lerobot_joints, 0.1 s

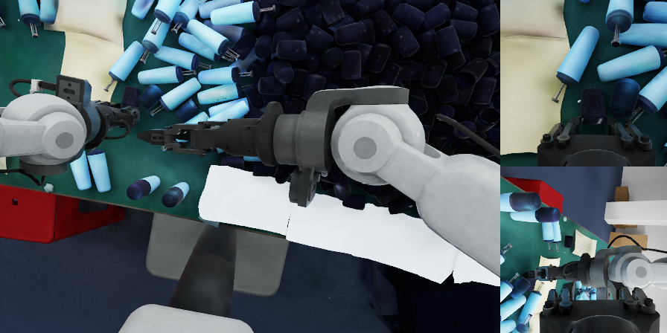R joints 31 44 -92 107 -32 29 11, 338 107 257, -16 90 -41, -16 38 91, 53. L joints 135 54 -49 -111 -146 -2 -30, 367 242 16, 21 1 -98, 0 -100 -1, 36. Camera 370 -25 721, -11 -3 -99, 20 -98 1
{"right_j1.pos": 31.4, "right_j2.pos": 44.4, "right_j3.pos": -92.2, "right_j4.pos": 107.2, "right_j5.pos": -31.8, "right_j6.pos": 29.5, "right_j7.pos": 11.4, "right_grip.pos": 59, "left_j1.pos": 135.4, "left_j2.pos": 54.0, "left_j3.pos": -49.3, "left_j4.pos": -110.8, "left_j5.pos": -146.4, "left_j6.pos": -2.2, "left_j7.pos": -29.8, "left_grip.pos": 40}

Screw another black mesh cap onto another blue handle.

{"right_j1.pos": 33.0, "right_j2.pos": 45.1, "right_j3.pos": -94.3, "right_j4.pos": 107.2, "right_j5.pos": -31.4, "right_j6.pos": 28.8, "right_j7.pos": 12.7, "right_grip.pos": 60, "left_j1.pos": 134.5, "left_j2.pos": 53.8, "left_j3.pos": -49.2, "left_j4.pos": -111.6, "left_j5.pos": -146.5, "left_j6.pos": -2.1, "left_j7.pos": -30.2, "left_grip.pos": 0}
